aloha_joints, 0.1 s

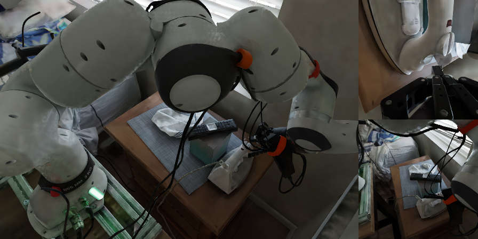R joints -45 54 3 -85 33 108 -55, 523 -292 114, 7 68 -73, 8 72 69, 0. Camera -24 -414 792, 49 44 -76, 67 -75 0
[-0.779, 0.938, 0.060, -1.478, 0.568, 1.879, -0.954, 0.00]

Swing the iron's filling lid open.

[-0.792, 0.951, 0.057, -1.412, 0.552, 1.822, -0.938, 0.00]
